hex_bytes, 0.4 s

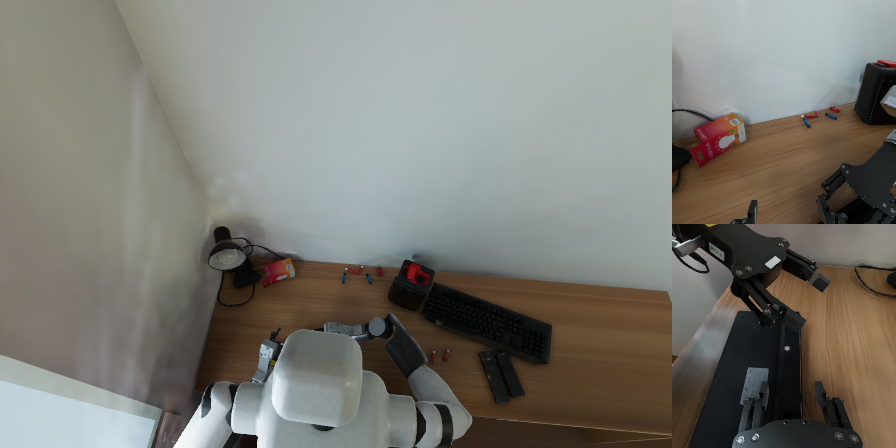R -43 1331 355, -86 51 -7, -8 0 100, 53. L -124 1261 362, 36 37 85, 92 0 -39, 70. Camera 1362, 2 84 54, 100 -3 0

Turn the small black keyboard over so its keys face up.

7CA800832800800800432800800800800800800000
